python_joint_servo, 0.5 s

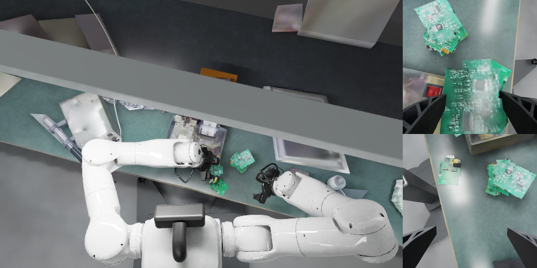R joints 87 -42 -141 -137 62 5 12, 191 -320 188, 17 26 -95, 84 -54 0, 89. L joints 14 -69 14 -104 -64 49 -11, 280 -112 138, -7 -42 -90, -100 6 5, 71. Camera 52 -47 1344, 31 -1 -95, -2 -100 1
right.servo_j([1.516, -0.740, -2.453, -2.399, 1.078, 0.085, 0.217])
right.gripper.move(0.089)
left.servo_j([0.252, -1.199, 0.248, -1.811, -1.110, 0.854, -0.193])
left.gripper.move(0.071)

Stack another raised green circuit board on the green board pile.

right.gripper.move(0.090)
left.servo_j([0.256, -1.571, 0.310, -1.432, -1.553, 0.759, 0.157])
left.gripper.move(0.056)
